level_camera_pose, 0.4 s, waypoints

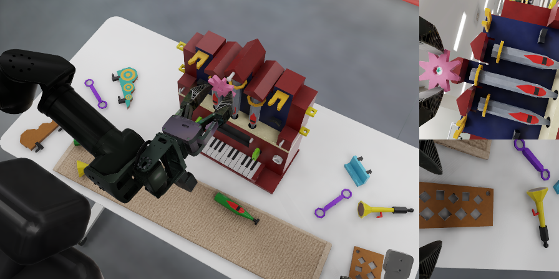R 385 1166 250, 16 87 47, 95 -1 -31, 93. L 24 838 597, 54 1 84, -82 25 52, 49. Camera 1204, 0 87 49, 100 0 0
R596792312516587547595499469093 L506710399554501584418525552049

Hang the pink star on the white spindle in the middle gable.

R596792312516587547595499469094 L508708402554502584418526551037
